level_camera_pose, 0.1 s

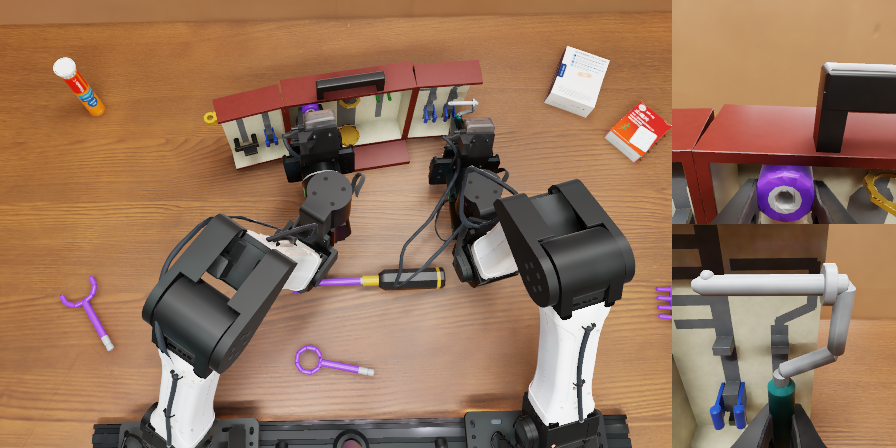R 196 830 452, -3 12 99, 100 0 3, 10. L -39 761 433, -17 4 99, 99 -2 17, 26. Camera 919, 0 95 32, 100 0 0
R549708363497512599600500503010 L490690358483504599599498517026

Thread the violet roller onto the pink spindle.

R549708363497513599600500503000 L490685347483508598598497517000
